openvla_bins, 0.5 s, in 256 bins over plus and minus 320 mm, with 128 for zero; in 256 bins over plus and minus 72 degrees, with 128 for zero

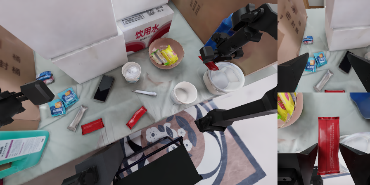R 372 -162 536, -8 26 96, 99 -9 10, 47. L -354 -8 326, -27 -47 84, 94 -33 12, 86. Camera 594, 0 -32 -95

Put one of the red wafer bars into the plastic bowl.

164 144 122 121 147 172 132 128 128 128 128 128 128 255
